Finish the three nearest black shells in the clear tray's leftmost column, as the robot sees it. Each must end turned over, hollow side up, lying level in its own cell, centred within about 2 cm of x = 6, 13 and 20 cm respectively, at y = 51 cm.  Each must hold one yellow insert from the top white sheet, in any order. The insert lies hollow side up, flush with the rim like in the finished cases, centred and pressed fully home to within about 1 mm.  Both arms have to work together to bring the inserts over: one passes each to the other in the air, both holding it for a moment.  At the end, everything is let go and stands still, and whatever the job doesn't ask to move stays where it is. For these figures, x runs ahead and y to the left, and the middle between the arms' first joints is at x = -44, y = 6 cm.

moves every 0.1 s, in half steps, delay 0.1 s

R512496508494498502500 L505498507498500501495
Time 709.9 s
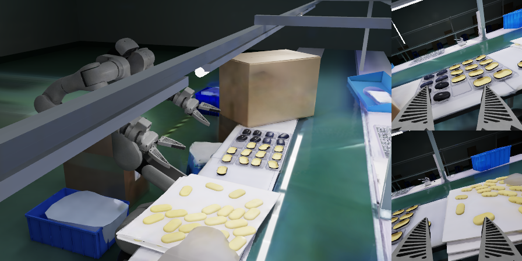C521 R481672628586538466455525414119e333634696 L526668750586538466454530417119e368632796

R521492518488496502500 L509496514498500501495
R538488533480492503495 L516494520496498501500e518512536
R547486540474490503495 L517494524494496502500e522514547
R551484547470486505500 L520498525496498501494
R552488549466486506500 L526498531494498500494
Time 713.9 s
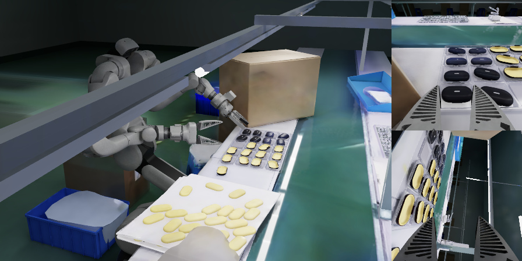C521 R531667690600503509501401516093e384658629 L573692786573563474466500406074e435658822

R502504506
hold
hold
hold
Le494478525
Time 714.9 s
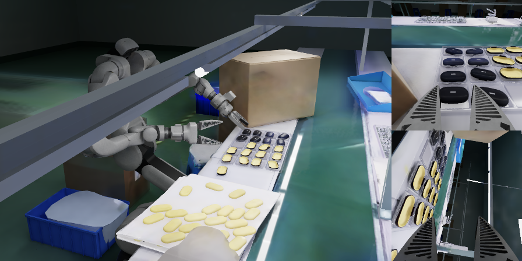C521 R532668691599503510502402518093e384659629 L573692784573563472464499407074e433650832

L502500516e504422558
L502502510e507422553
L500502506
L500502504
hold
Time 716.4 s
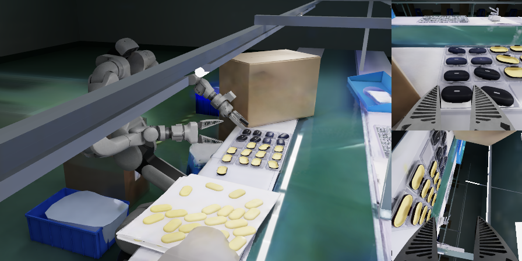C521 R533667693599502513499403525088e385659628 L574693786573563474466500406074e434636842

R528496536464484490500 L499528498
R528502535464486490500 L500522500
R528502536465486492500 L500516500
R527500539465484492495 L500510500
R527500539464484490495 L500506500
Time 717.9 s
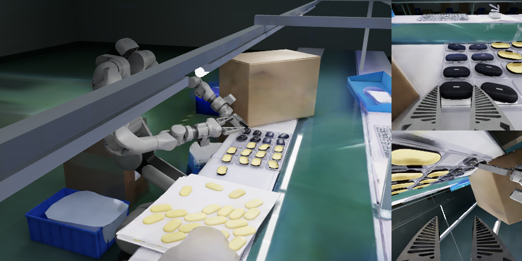C521 R553667723586500551451469582077e414656625 L573696786573563474466501406072e434636842

R529500551471484479494 L505458483497504499490
R530498553471484479494 L507454478497508499490
R530500557471482479500 L508452469497514497490
R532500558473482478500 L510448462496520495490
R532502558475484477500e551502541 L511450460495522493490
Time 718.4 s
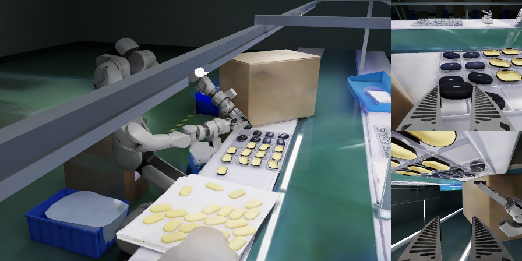C521 R562668737577500564436505576071e429655631 L574685779571561466457499410072e437633843

R531500561475484477500e551502545 L512450464495522493490
R529502555480486480495 L513452465495524493490
R527500550483488483495 L513454465495524493490
R512496534492492490500 L510472481499512496490
R508494527495494491500 L511474483499510496490
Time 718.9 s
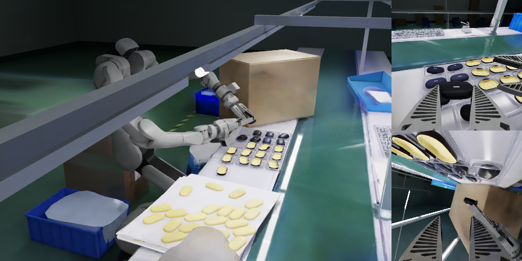C521 R568669747570501571431527568066e438655639 L576676771566557451442498419072e442627846

R506502528493494492500 L509468478497512497490
R505500524495494493500 L510470481497510497490
R499496515506496504500 L510474486497508497490
R497498510514498514500 L508476486499506496490
R496498506514498514500 L506480487499506496490
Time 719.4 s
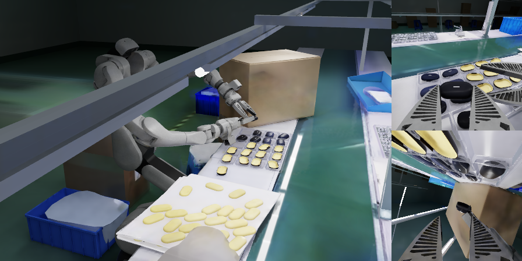C521 R570669751568500573430529565066e442654642 L577671767563555445436497424072e446623846

R494504507511498513500 L504482488499506498490
R495504504507500508500 L506488493
R495504504507498508500 L504488494
R497502503510498511500 L502490493497502499490
R497502503511500513500 L501488491497504499504
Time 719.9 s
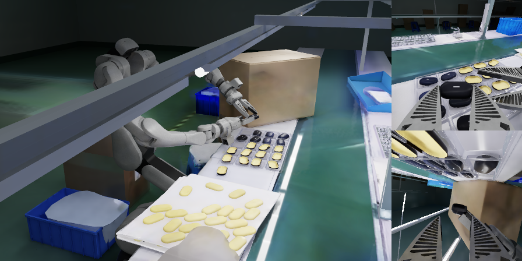C521 R570668751568499573428515567066e441655643 L578668765562554443433497426072e448622846

R496504506511500513500 L503486490
R494504507510498511500 L504484492499502498490
R495504504518498519500 L502488493
R497504503525500527500 L500492496
R494504507526498529500 L501494497498502501504
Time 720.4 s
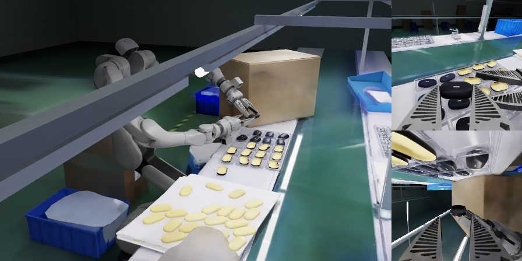C521 R571668751569500573428494569066e440656644 L578667764561554442432498426072e448621846

R490504508526498529500 L500494496
R492504507515498518500 L500494496497500499490
R492506507504498505500 L499496496
R497502503 L499496496499500498504
hold
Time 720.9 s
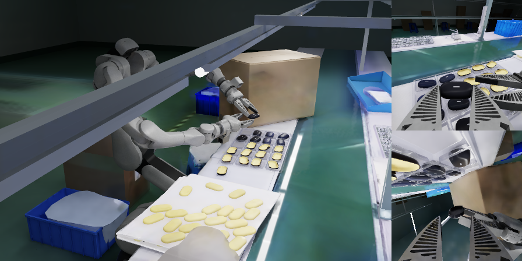C521 R570669752568500573429478567066e439657645 L579666764561553441432497427072e448622846

L500498500500500500490
hold
L501500502500500500504
R499500503513500512500
R498498501524500525500 L500500500500500500490
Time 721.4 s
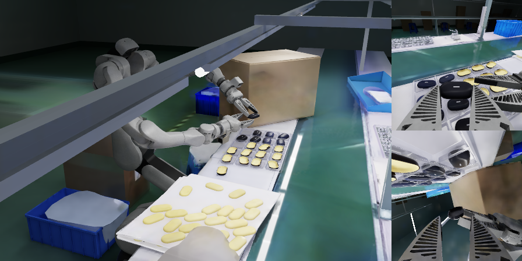C521 R570669752568500573429475566066e439657645 L578666763561553441432497427072e448622846

R496504501526498529500
R495504504526498529500 L500500500500500500504
R497504503526500529500
R496504506526498529500 L500500500500500500490
R494504507526498529500
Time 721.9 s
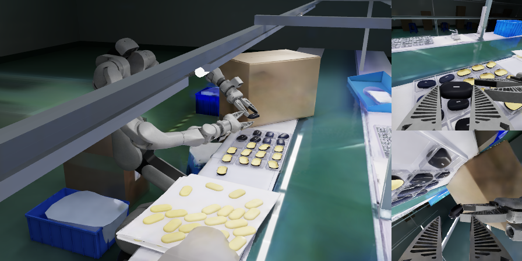C521 R570668751568500573439444556066e437659647 L578666763561553441432497427072e448622846

R495504504526500529500 L500500500500500500504
R495506504526500529500
R498506505526498529500
R497506503526498531500
R497506503524500530500
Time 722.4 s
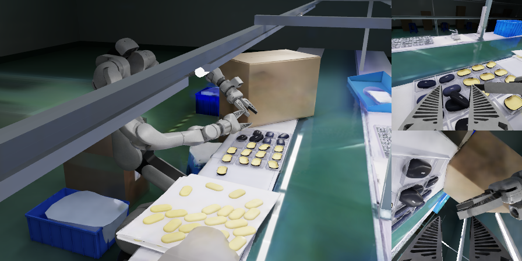C521 R570668751568499573457418539066e436660650 L578666763561553441432497427063e448622846

R500500500500500500500
R500500500500500500500
R503498497507500506500
hold
R499504503
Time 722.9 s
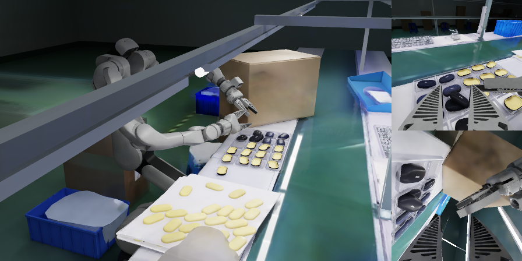C521 R571668751568499573464413533066e436661650 L578666763561553441432497427063e448622846

hold
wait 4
R493502494507502514500 L497496503498500501500
R489504487515504529500 L492490507496500501500
R493514488516504532500 L486490507492498503507
R498520490518504532500 L479490506489498506507
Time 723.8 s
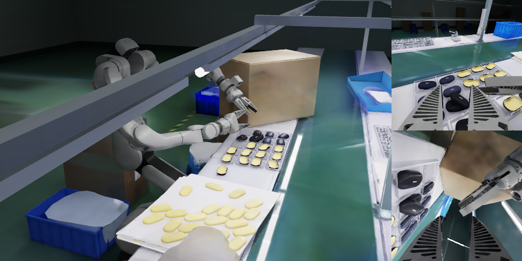C521 R570669749569504572479406525066e435662651 L578664765561552440433495426067e446622846

R504518494519506534500 L471488502486498507500
R504516500519506534500 L468486501484498508500
R506514504520506531500 L465486498483500511500
R508514504520506531500 L463484497481500511500
R509516501519508534500 L464484496479498512508
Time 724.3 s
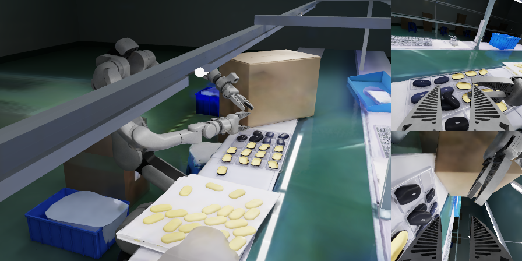C521 R571671748571510570506401509066e433663654 L572659765559547434434482427069e441625846

R508516499519510534500 L466488493479498512508
R509512501520510531500 L468488493479500512500
R509512501520510531500 L467486491479500512500
R509512501520510531500 L468486493480498514507
R509512501522512530500 L468488493480500514507
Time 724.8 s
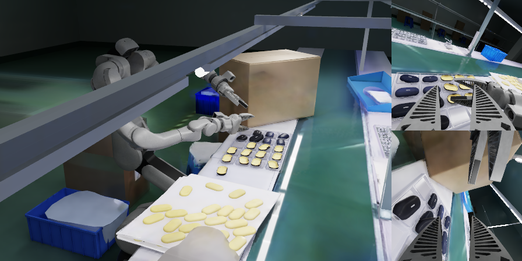C521 R574674748572519567534406490066e433664660 L563654763555539426437461432078e436629845

R509514501523512532500 L469486492481500513500
R508514504521512533500 L469486492483500513500
R508512504520514531492 L474488493485500512500e485486506
R508512504522514530492 L476490492487500511500e484478510
R506514504522514530500 L480496497492500507507
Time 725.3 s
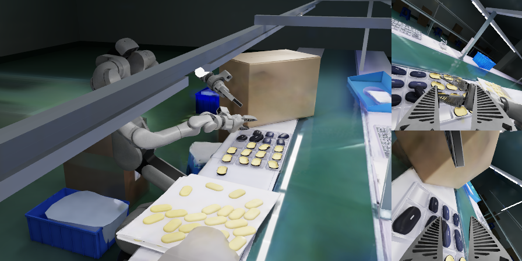C521 R577677749573526563557425466057e433665670 L555649761551532420443443441082e432630845

R506512504522514530500 L480496497492500507507
R506512504523514532500 L481494494492502507500
R506512504522514530500 L483496494496502506500e490482508
R506512504522516530500 L490498495e491478510
R504512505522516530500 L496504500
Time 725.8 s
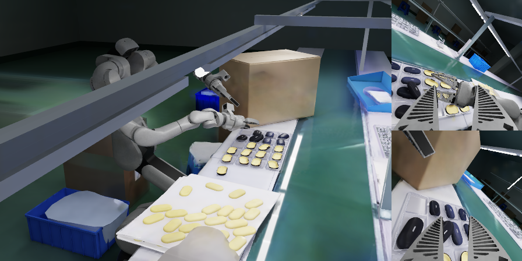C521 R579679749573533559567448447057e433664679 L552647760549530418445438444088e429628846

R505512507522516530500 L497504499
R505512507522516530500
R505514507522518530492
R503514509523518528492e514484527 Le496486506
R505512509523518528500e518482519 Le496486506
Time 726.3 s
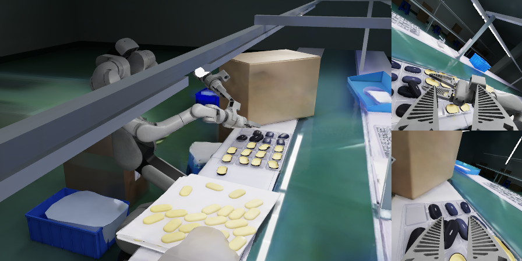C521 R581681751573540556566481427049e436659690 L552648760549530418445438444088e429626847

R510514498519518527500
R513506500520520527500
R511504507522520526500
R510506511522520526500e525470523
R510508511520520527500e527470516
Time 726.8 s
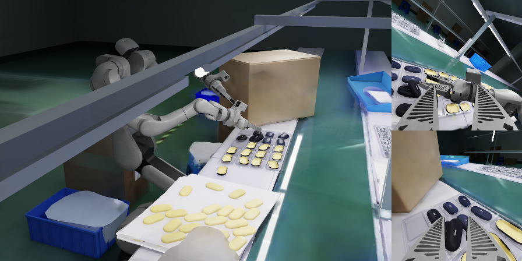C521 R583684752572547552553512416049e440654698 L551648760549531418445438444088e429625847

R512512498511514517500
R507510506506506511500
R502512506505504507500
R503510503503504503500e509502484
R503510503503502503500e509506478
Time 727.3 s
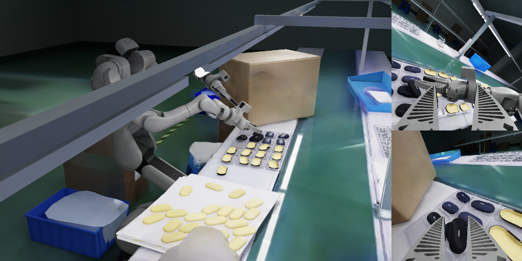C521 R585686753571550550545522413049e443650700 L551648760549531418445438444088e429625847

R507514491499504503500
R507508495501504502500
R505506502503502503500e509502484
R503504501e510504481
R506502487
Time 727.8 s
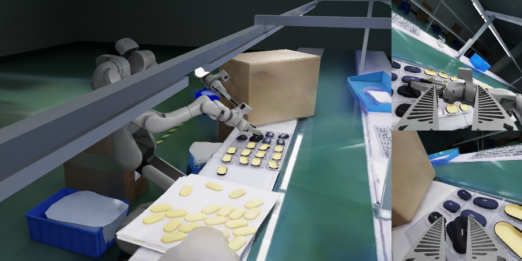C521 R586689753570551549542526413049e445650697 L551648760549531418445438444088e429625847

R502498495
hold
hold
hold
hold
hold
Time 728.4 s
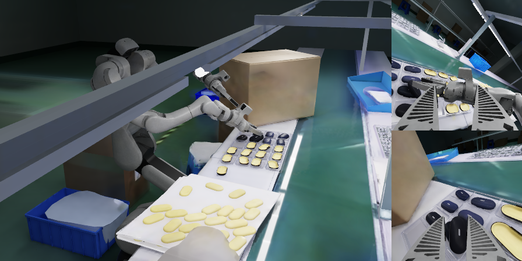C521 R586689752571551549542525413049e445650696 L551648760549531418445438444088e429625847

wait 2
R504510499
R508518497
R509518501
R507516506e511502477
R505512507e511504472
R510510486
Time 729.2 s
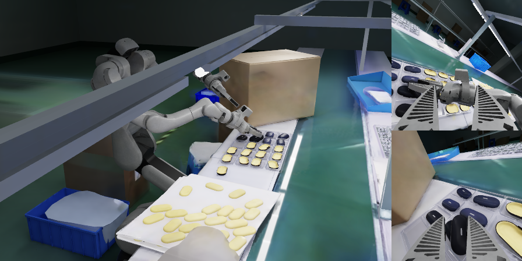C521 R587693754570551549542526413049e447651694 L551648760549531418445438444088e429625847

R506506493
R503508503
R503510503e508500482
R503506503e509502478
R508506488
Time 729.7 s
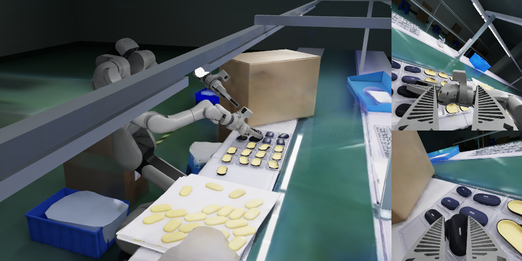C521 R587695755570551550542526413049e448651691 L551648760549531418445438444088e429625847

R505506496
R503504501
Re507500485
R502500499500500500483e507500485
R508500486498502501483
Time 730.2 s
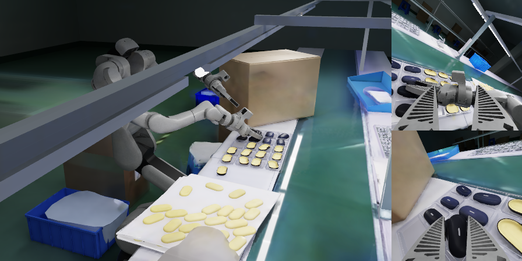C521 R587696755570551550542526413044e448651689 L551648760549531418445438444088e429625847

R504500494500502500493
R503502497500500500493
R499504498500500500493
hold
R500502500500500500504
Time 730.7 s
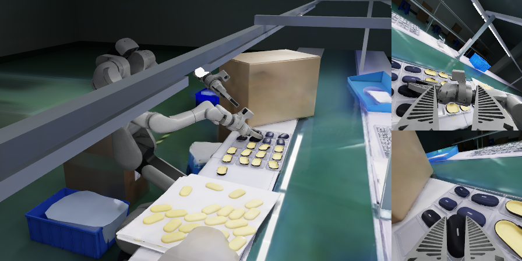C521 R588696754570551549542526413039e449651688 L551648760549531418445438444088e429625847

hold
R500502500500500500490
hold
R498500501500500500504
R498498501
R498496501
R498488501
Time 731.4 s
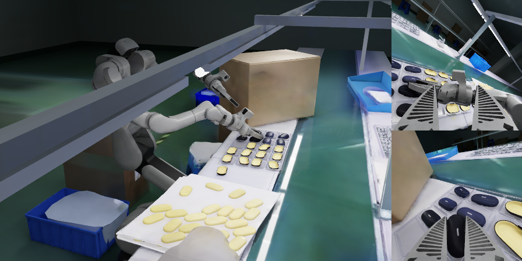C521 R589695754571551549542525413039e449651687 L551648760549531418445438444088e429625847

R498484501
R498478501e511498483
R500472500e511496479
R503466490
R496462495
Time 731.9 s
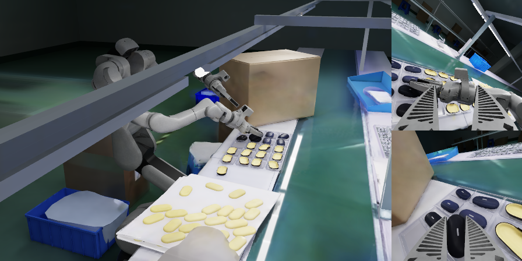C521 R588691754570551549542526413039e450651685 L551648760549531418445438444088e429625847

R492464496
R494468496
R495484498
R497494499e504500488
Re505498490
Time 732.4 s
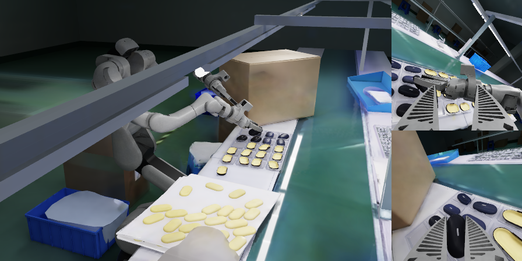C521 R586685753570552549542525413039e450651685 L551648760549531418445438444088e429625847

R505494496
R504492499
R504492499
R504494499
R504496499
hold
